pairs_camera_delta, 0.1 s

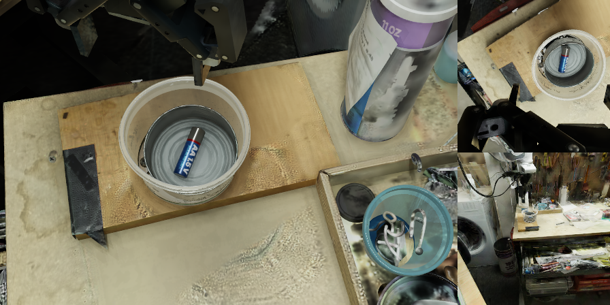R -64 -70 468, 0 45 90, 95 27 -13, 88. Camera 562, 0 -45 -89

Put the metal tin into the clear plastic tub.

position x=-3 y=+0 z=+0 rotation rx=-0.4 ry=-0.2 rz=+0.2 grip=-1
